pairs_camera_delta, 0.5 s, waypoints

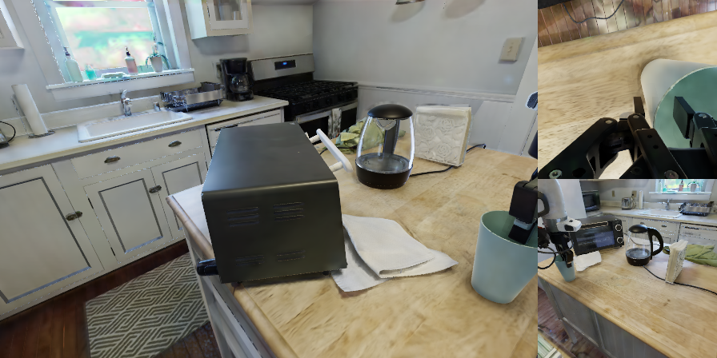R 393 80 396, -3 91 41, -91 14 -38, 34. Camera 389, -8 -89 -45

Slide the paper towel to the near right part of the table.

position x=-6 y=-52 z=-16 rotation rx=-0.2 ry=+0.4 rz=+0.1 grip=+1
